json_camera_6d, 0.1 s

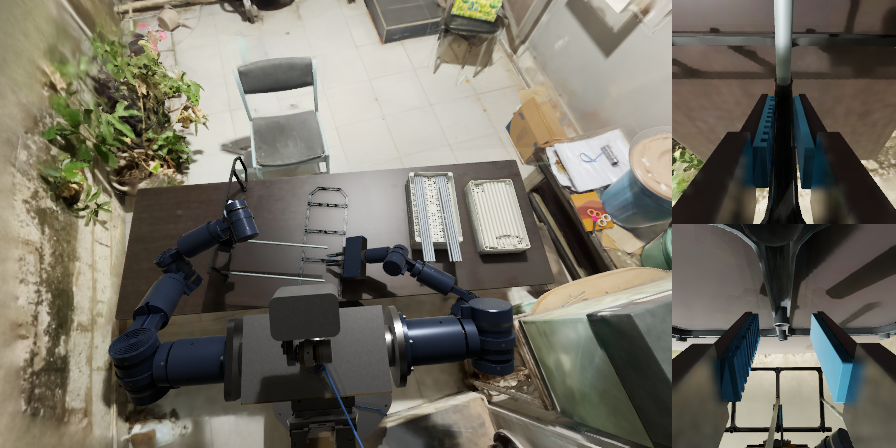R -25 148 1287, -83 15 54, -8 92 -37, 30. L -409 48 1169, -40 31 86, -8 92 -37, 11. Camera 1277, -1 -37 -93
{"right": {"position": [-0.025, 0.148, 1.287], "rotation": [0.553, 0.351, 0.756, -0.079, 0.925, -0.372], "gripper": 0.030}, "left": {"position": [-0.409, 0.048, 1.169], "rotation": [0.912, 0.217, 0.347, -0.078, 0.925, -0.372], "gripper": 0.011}}

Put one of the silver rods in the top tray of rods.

{"right": {"position": [-0.020, 0.131, 1.260], "rotation": [0.615, 0.328, 0.717, -0.071, 0.929, -0.364], "gripper": 0.039}, "left": {"position": [-0.409, 0.048, 1.169], "rotation": [0.912, 0.217, 0.347, -0.078, 0.925, -0.372], "gripper": 0.000}}
